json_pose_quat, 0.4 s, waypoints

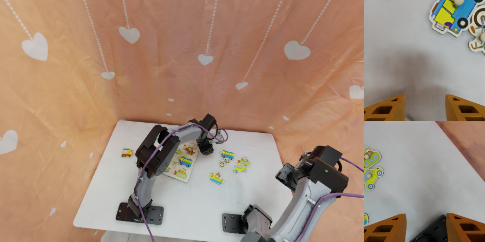R 128 -338 211, 27 -23 -93, -65 -76 0, 33. L 332 -63 50, 12 -39 -91, -94 -34 2, 33. Camera -109 62 811, 63 3 -78, 9 -100 3
{"right": {"position": [0.128, -0.338, 0.211], "rotation": [0.063, 0.923, -0.338, 0.171], "gripper": 0.033}, "left": {"position": [0.332, -0.063, 0.050], "rotation": [0.127, 0.801, -0.561, 0.164], "gripper": 0.033}}

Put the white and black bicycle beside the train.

{"right": {"gripper": 0.034}, "left": {"position": [0.286, -0.146, 0.045], "rotation": [0.122, 0.810, -0.545, 0.177], "gripper": 0.034}}
